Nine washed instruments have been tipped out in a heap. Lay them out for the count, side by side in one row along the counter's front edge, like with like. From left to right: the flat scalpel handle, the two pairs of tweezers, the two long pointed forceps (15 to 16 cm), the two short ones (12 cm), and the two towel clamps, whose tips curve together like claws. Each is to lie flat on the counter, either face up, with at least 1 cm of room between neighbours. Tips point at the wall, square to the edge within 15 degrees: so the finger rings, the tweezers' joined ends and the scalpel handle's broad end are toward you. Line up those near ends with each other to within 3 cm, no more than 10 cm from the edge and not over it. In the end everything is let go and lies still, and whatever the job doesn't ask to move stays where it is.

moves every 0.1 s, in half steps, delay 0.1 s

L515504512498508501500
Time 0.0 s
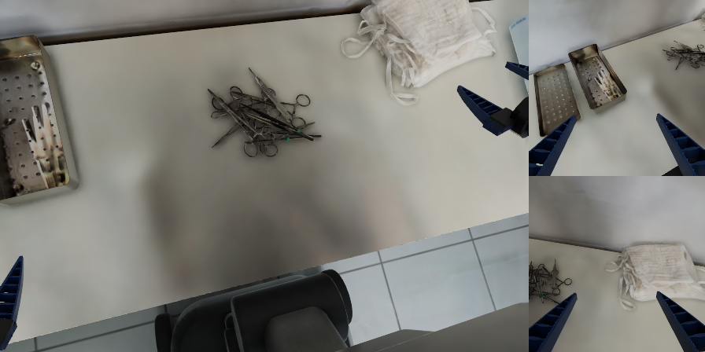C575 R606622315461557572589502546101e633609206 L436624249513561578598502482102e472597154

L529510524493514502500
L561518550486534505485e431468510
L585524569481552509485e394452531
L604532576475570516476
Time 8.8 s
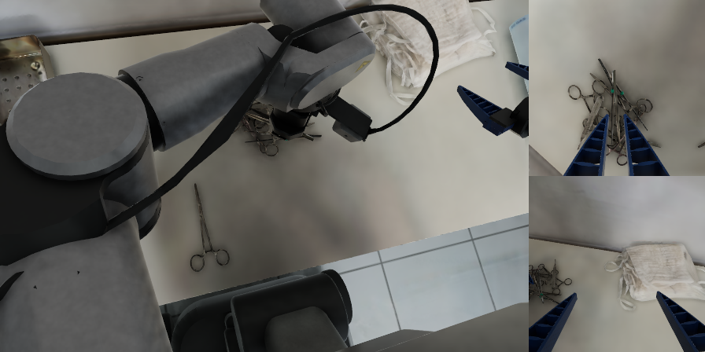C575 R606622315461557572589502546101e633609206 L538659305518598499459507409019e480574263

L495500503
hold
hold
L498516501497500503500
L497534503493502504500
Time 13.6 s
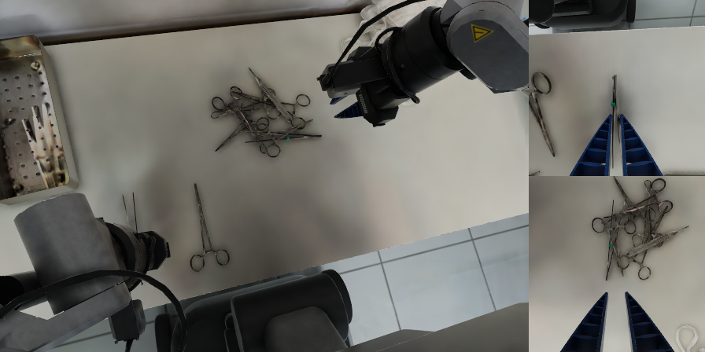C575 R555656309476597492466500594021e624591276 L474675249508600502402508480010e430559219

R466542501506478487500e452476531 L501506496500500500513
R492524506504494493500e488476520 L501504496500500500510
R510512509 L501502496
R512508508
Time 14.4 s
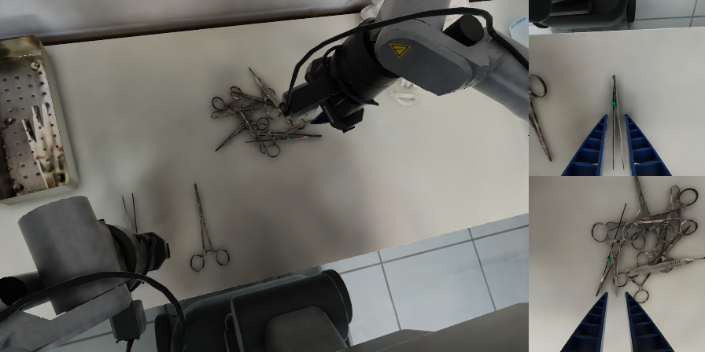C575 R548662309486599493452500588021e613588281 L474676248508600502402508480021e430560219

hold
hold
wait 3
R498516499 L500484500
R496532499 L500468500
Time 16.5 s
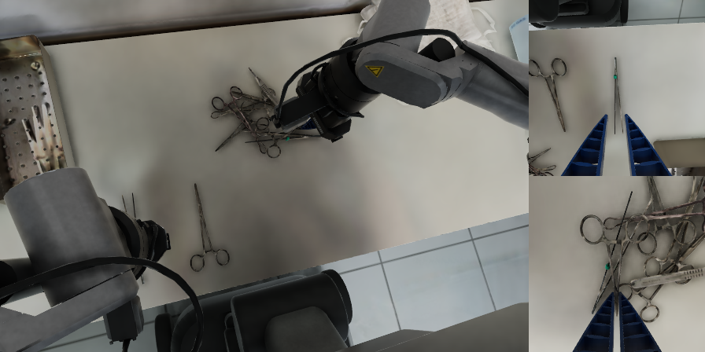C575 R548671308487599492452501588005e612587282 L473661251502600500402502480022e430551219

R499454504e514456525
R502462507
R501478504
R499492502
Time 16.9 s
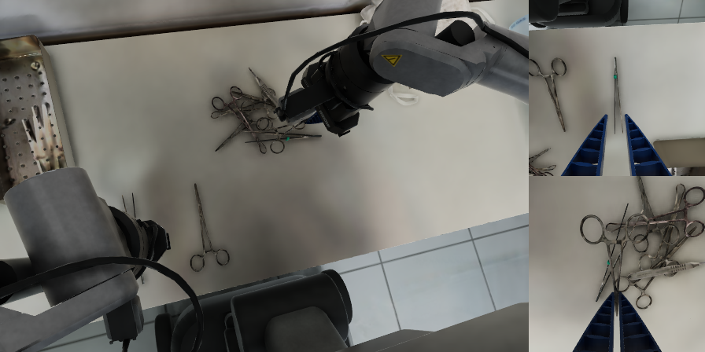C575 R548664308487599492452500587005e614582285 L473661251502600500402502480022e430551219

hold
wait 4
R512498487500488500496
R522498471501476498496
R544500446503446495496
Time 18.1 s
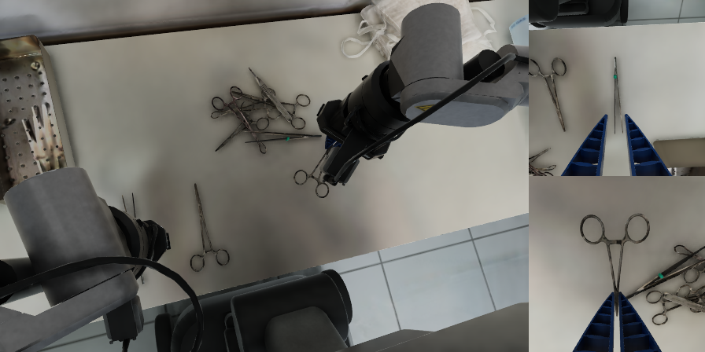C575 R559664293495600492408499540005e624576285 L473661251502600500402502480022e430551219

R561528421511402499496
R546548438505432497496
R527562460501462498496e505514491
R511550482500484500496e495512497
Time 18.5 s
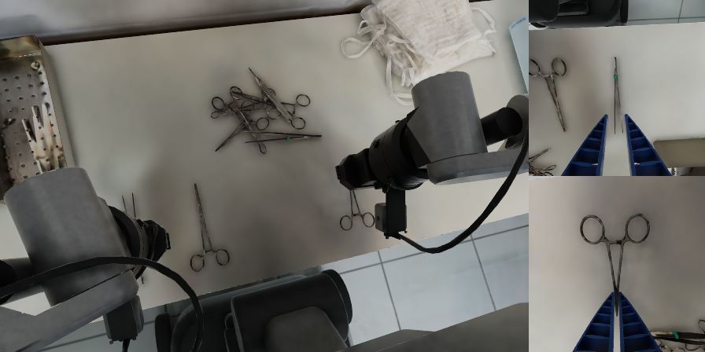C575 R569670281500600498402499483005e630575283 L473661251502600500402502480022e430551219

R508534492
R501516498500500500514
R501506496500500500513
R499502498500500500509
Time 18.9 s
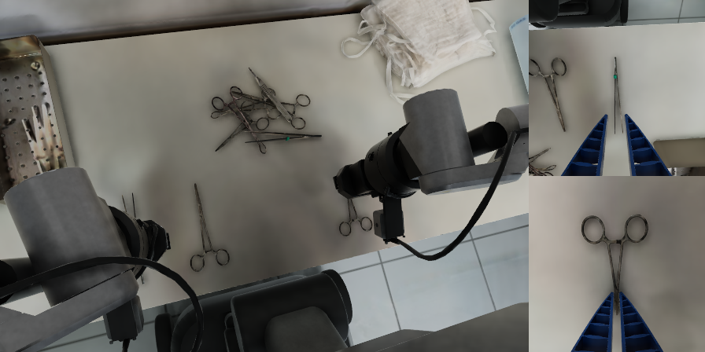C575 R570676280500600498402499479012e630577282 L473661251502600500402502480022e430551219

hold
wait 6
R500486500 L514500510498494499500
R500470500 L528500520498488499500
R514442508 L558500545496474499500
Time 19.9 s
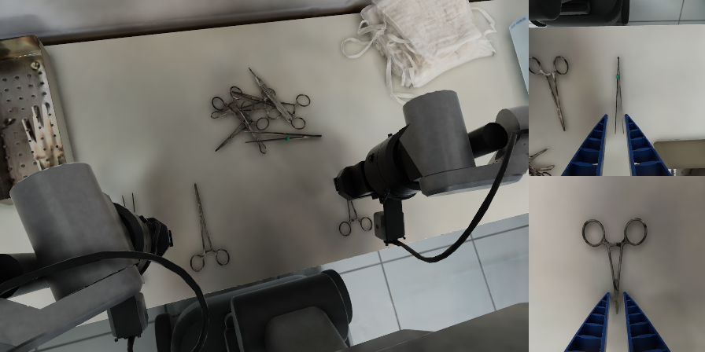C575 R570675279500600497402500479016e630576282 L475661252502600500403502477022e431553222

R530422512 L579502561492462500500
R566434524 L599502577490450497500
R594452529 L603504580487440494500
R604476528 L606504583488434492500e571556575
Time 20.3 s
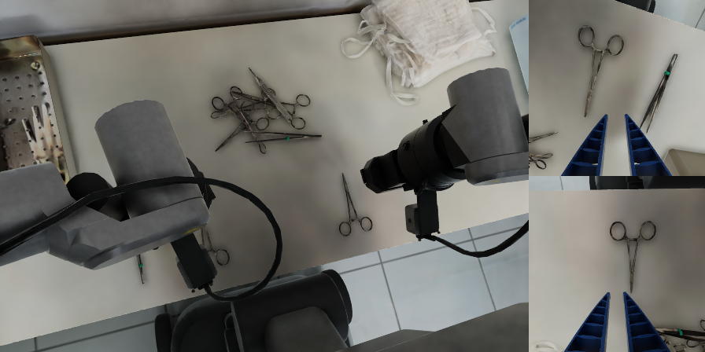C575 R582662283500600497403499478016e641564280 L494661266505600492419500441022e442563240

R598490522 L604502582488430492500e574552564
R571498513 L608504577489428489500
R550500507 L605504578489428487500
R522500504 L605506580492432485500
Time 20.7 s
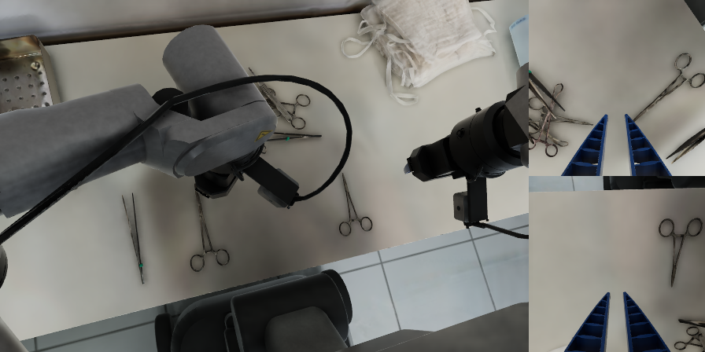C575 R596660286500600498402499478016e651556273 L513662281515598489454497411022e455571251

R510500503 L604506582493434486500
L598506574495444488500
L591504568497454489500
L567504549500470492500
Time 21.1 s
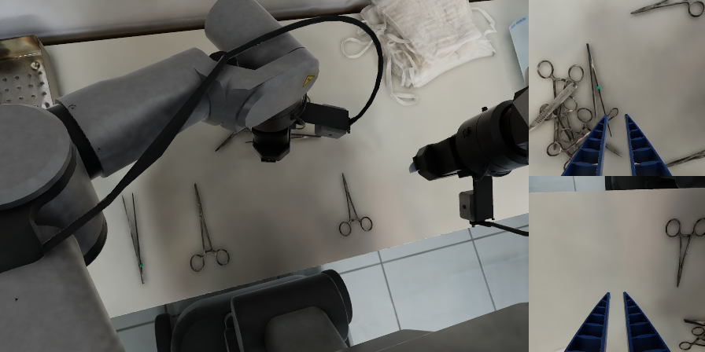C575 R598660286500600498402500479016e652555272 L533663297528596495498495400022e469577258

L545502533501484496500
L518502517500492500500
L507500506
hold
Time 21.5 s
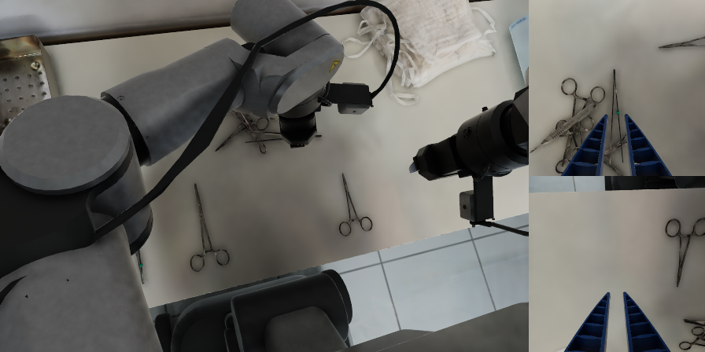C575 R598660286500600498402499479016e653555272 L541664303531595498509495401022e477578261

hold
hold
L502516501502500499500
L504534499506500500500
L505550495506502502500
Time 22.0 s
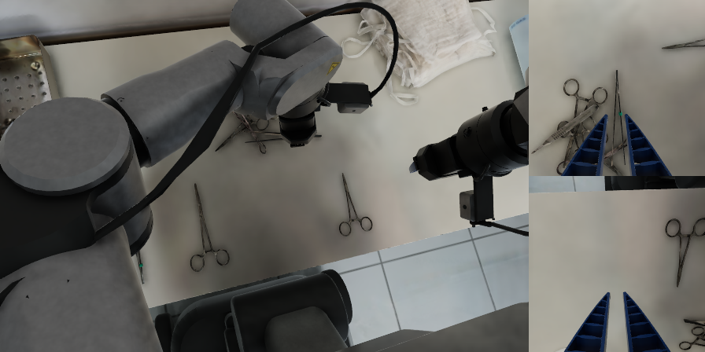C575 R598660286500600498402499479016e653555272 L542665303532595500510497401022e477579260

L508554494506502502500
L505542495
L502530494
L500516500500500500478
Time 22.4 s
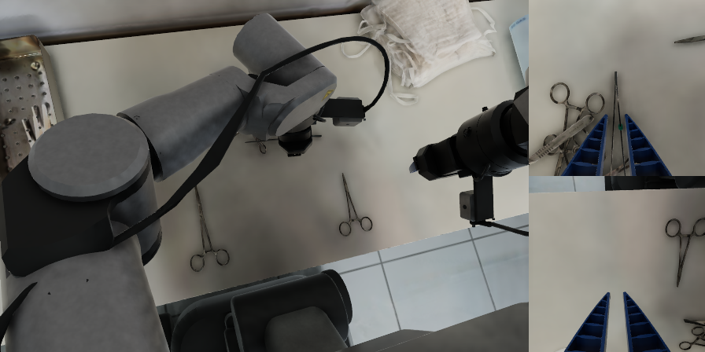C575 R598660286500600498402499479016e653555272 L543674303531595503509500400022e479583259

L501508498500500500478
L501502498500500500490
L499502498500500500490
L499502498500500500491
L499494498
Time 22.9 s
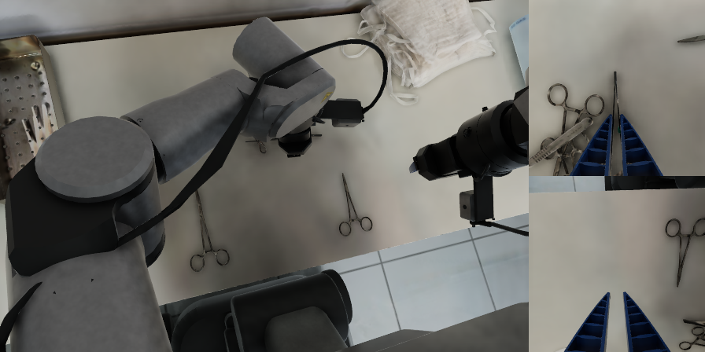C575 R598660286500600498402499479016e653555272 L543675303531595503509500400010e480584259

L498484499
L498466501
L499452504
L501454504
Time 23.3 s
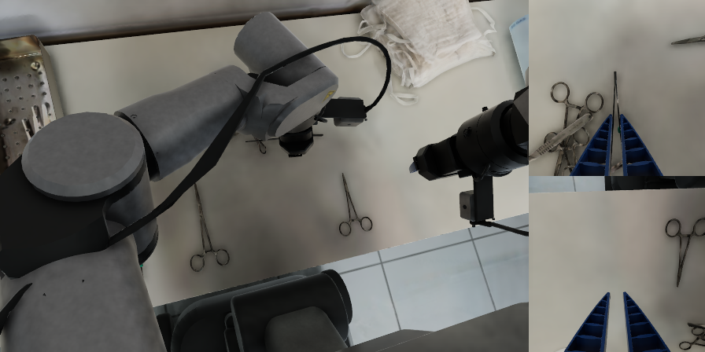C575 R598660286500600498402499479016e653555272 L543671302531595503509500400010e478582259

L501462502
L502478501
L499490502
hold
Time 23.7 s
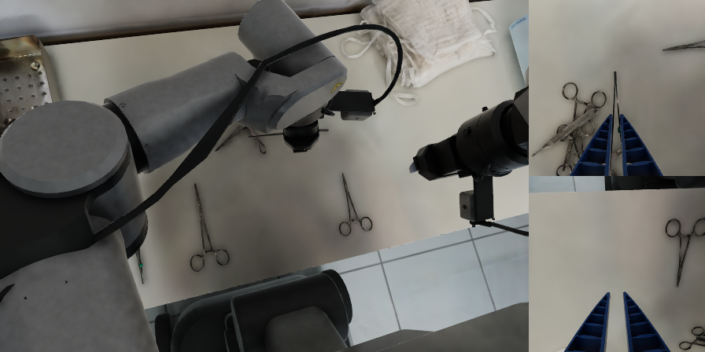C575 R598660286500600498402499479016e653555272 L543665303531595503509500400010e475579260

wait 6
L487500488500506500491
L472500474500514500491
L440502446499532498491
L417502424499548498491
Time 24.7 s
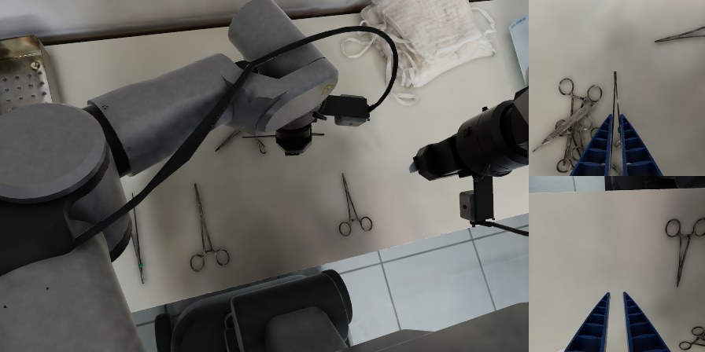C575 R598660286500600498402499479016e652556273 L538664297532595499495501400010e469578257

R480500505500498500500 L397502412497562497491
R462500508500496500500 L399500406495574495491
R418500521501488502500 L395500405495576495491e434492451
R388502530501484502500 L396500403495578497491e444490454
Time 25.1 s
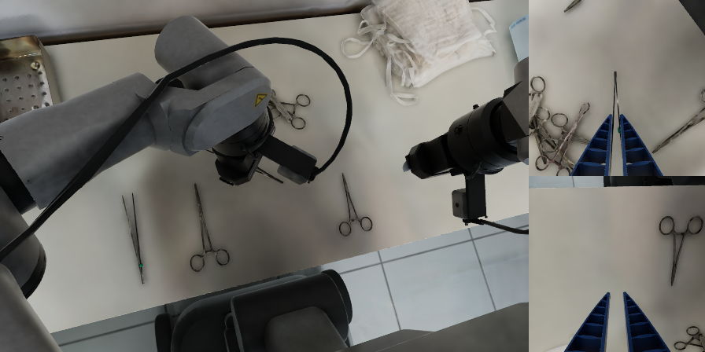C575 R593661287500600497403500476016e648558275 L519664281531594483451501413010e456576250

R364500534501480502500 L397500406495578497491
R360500535501476502500 L395500407495576497491
R355500537503474505500 L397514408494568498491
R357500538501474504500 L400526409494562500491
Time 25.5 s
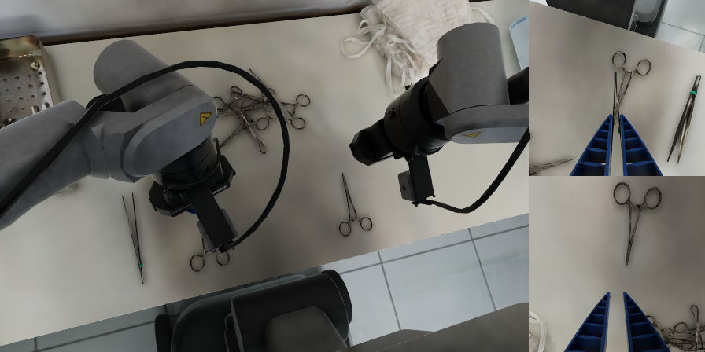C575 R568662293499600497407498462016e629566286 L497664263519592466411501454010e446573242

R360500537501474502505 L431546434496540501491
R360500537501476502505 L461560460496520501491e499508496
R367502532501480502500 L484550483498508499491e508508508
R373502532501484502500 L493532494
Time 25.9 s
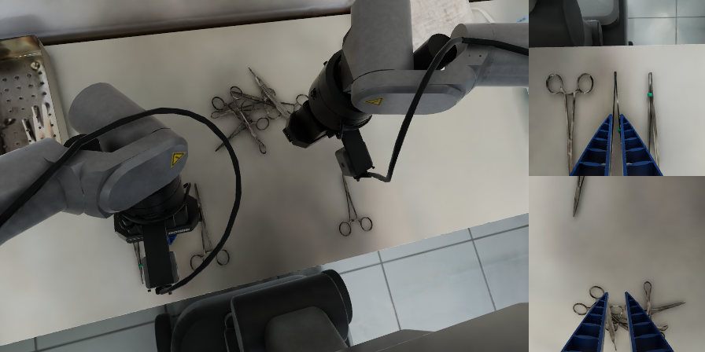C575 R540662301498600497416497446021e604571290 L485673251509591460402501479010e442573237

R405500522502488501500 L500516500500500500514
R436498516502494501500 L501508498500500500513
R471500507 L501504498500500500510
R489498501 Le502496507
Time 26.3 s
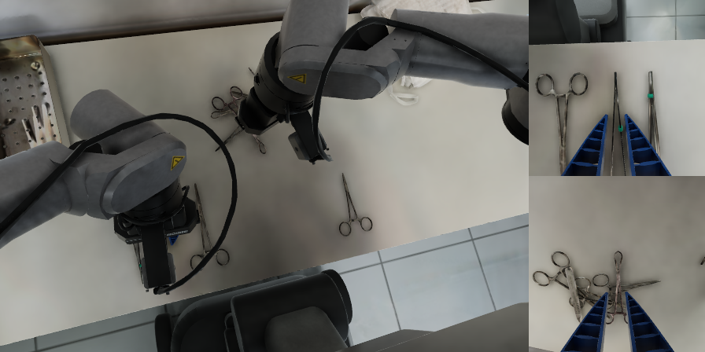C575 R523663305497600498420497440021e586572288 L485675251509591460402501479022e443573238

Le502494507
hold
hold
hold
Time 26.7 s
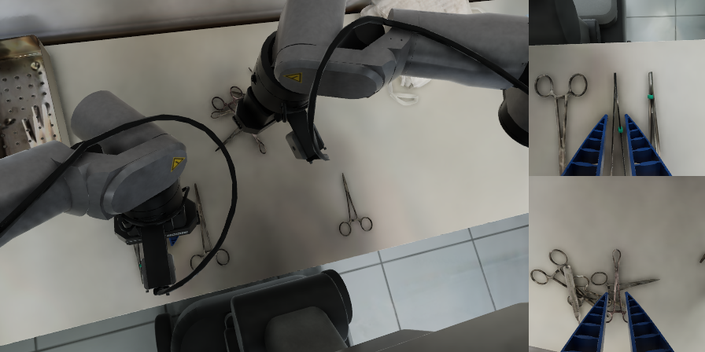C575 R523663305497600498420497440021e585572288 L485676251509591460402501479022e443573239

hold
hold
hold
hold
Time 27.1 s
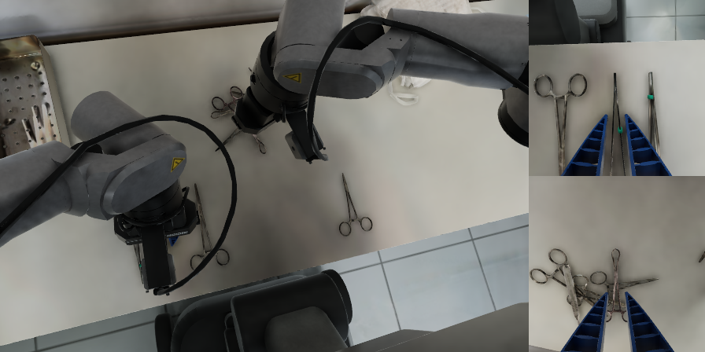C575 R523663305497600498420497440021e585572288 L485676251509591460402501479022e443572239

R498516499 L499480502
R498534499 L499458504
R502550499 L480428505
R502556499 L462410504
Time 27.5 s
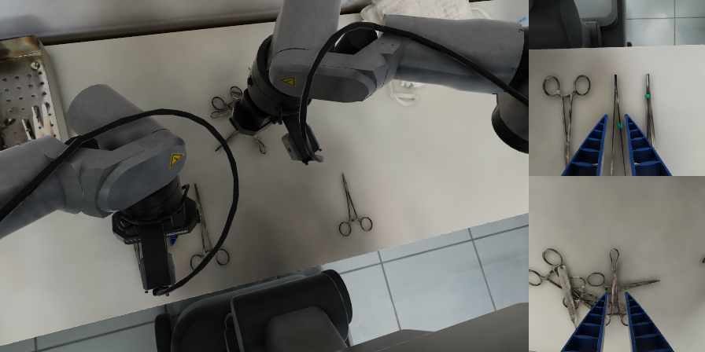C575 R522668305497600498420496440021e583575287 L484668251509591460402501479022e441568237

R502546499 L451440499
R503534497 L452476495
R502518499500500500479 L471496492e492480492
R502508499500500500479 L491498495e499488502
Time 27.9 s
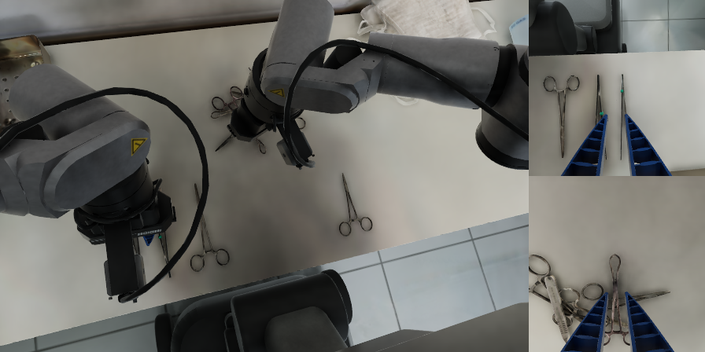C575 R522674305497600498420496440009e581578285 L476660250510591460402501479022e437561234

R502502501500500500491 L496498499
R502502501500500500495
R502502501500500500495
R502502501500500500495
R502494501
R502484501
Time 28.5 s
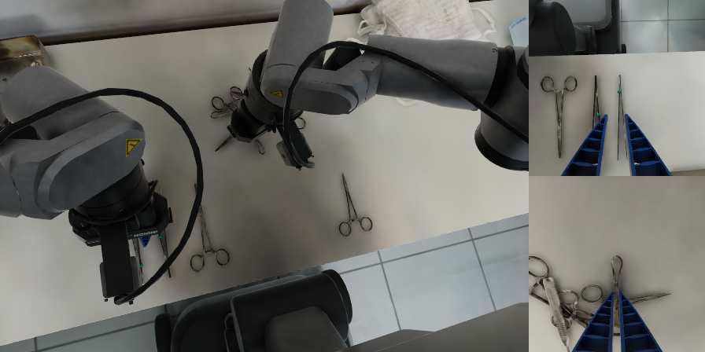C575 R522674305497600498420496440006e582578285 L475660250509591460402501479022e436560234

R502466501
R499452502
R497454503e506464516 Le505488512
R497460503e503466513 Le505486512
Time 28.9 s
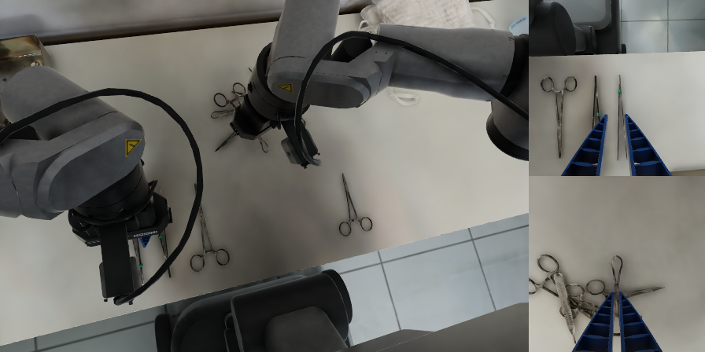C575 R522668304497600497420496441006e584575287 L475660250509591460402501479022e436559234

R500476506
R501492504
hold
hold
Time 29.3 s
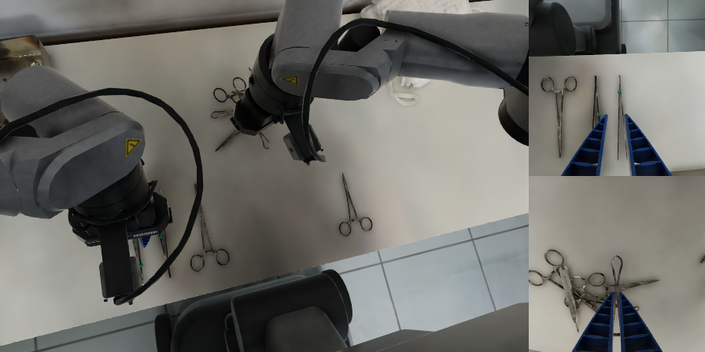C575 R522664305497600498420496440006e584572288 L475660250509591460402501479022e437558235

hold
hold
hold
hold
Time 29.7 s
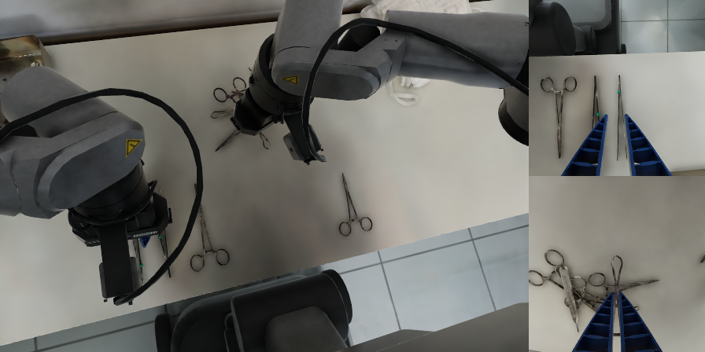C575 R522664305497600498420496440006e585571288 L475660250509591460402501479022e437558235

R518498496501512498495
R535498493501524498495
R570500488501552498495
R594502482499578498495
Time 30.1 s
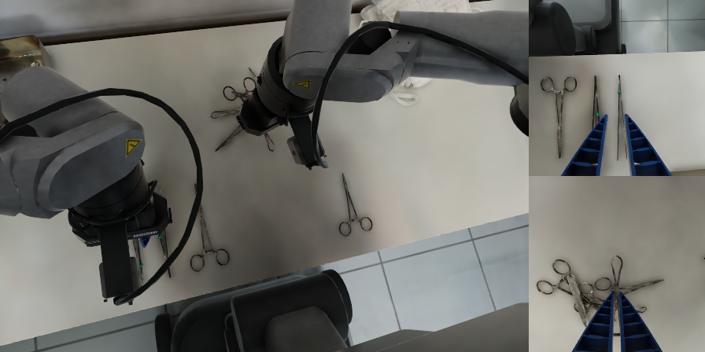C575 R529664304497600499408497460006e592571290 L475660250509591460402501479022e437557235

R603502478496590499495
R599502477496596499495 Le504490509
R593502480498598499495 Le506488510
R588500480498596499495
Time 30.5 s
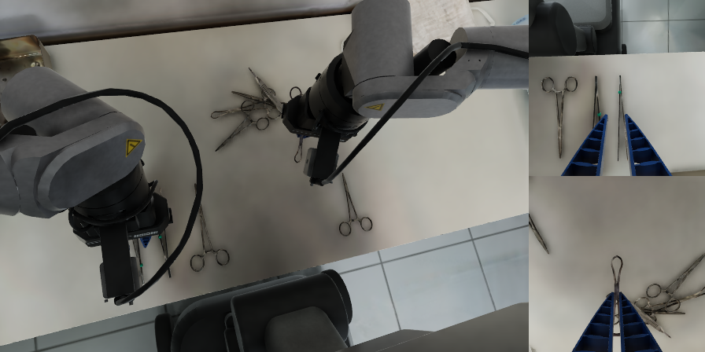C575 R547664300497600499402498521006e609570290 L475660250509591460402501479022e437557235

R586500480496596501495
R584500481496598501495
R581502483498598501495 L511502513500490500500
R581500483498598501495 L522502527502480501500
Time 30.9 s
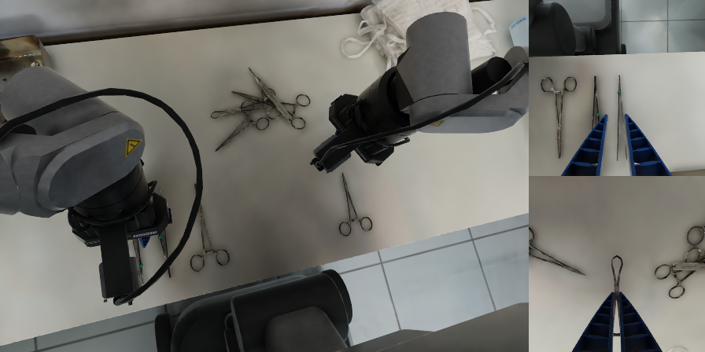C575 R566663297496600499450499586006e628570285 L476660251510591460403501476022e437556236

R582500481498598501495 L542504553508452500500
R581500483498598501495 L557504571511430499500
R584502481497598503495 L562504577513418499500
R586500482499600504495 L564506577515408500500
